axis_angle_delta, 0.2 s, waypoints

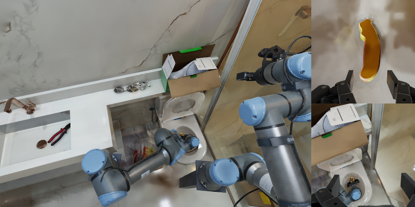R 375 -376 447, 50 -2 -86, -2 -100 1, 87. L 418 -245 -577, 43 19 -88, -34 94 4, 52. Camera -113 24 1046, 48 2 -88, 8 -100 2

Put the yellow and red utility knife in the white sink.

right position: 0.0 0.0 0.0; rotation: 0.30 -0.92 -0.24 0.1; gripper: 8.7
left position: 0.1 0.2 -0.4; rotation: -0.03 -0.01 -1.00 0.5; gripper: 4.7
